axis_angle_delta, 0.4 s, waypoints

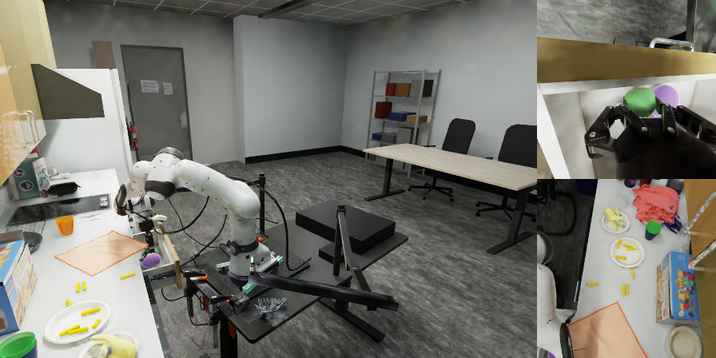R 244 -484 -121, 3 33 -94, 20 92 32, 61. Camera 701 971 716, -63 -72 -30, -75 66 0

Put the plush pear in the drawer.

position: 0.2 -0.1 0.1; rotation: 0.67 0.72 0.16 0.1; gripper: 2.6
